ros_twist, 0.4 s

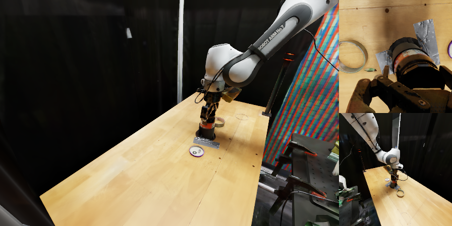R 574 89 91, -2 0 -100, -1 100 0, 88. Camera 350 662 470, 56 -66 -49, -77 -64 0

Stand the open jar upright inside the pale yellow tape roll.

twist: {linear: {x: 0.000, y: 0.000, z: 0.004}, angular: {x: 0.00, y: 0.00, z: 0.00}}
gripper: {position: 0.088}
